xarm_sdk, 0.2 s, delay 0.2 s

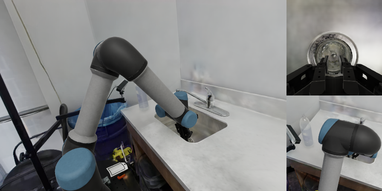R 566 117 -124, 0 0 -100, -5 -100 0, 24. Camera 71 -441 452, 41 85 -33, 86 -48 -16
arm.set_servo_cartesian([566.5, 116.7, -123.8, -179.9, -0.3, -2.9])
arm.set_gripper_position(238)

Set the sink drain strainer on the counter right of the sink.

arm.set_servo_cartesian([568.5, 117.0, -146.3, -179.9, 0.0, -2.9])
arm.set_gripper_position(243)
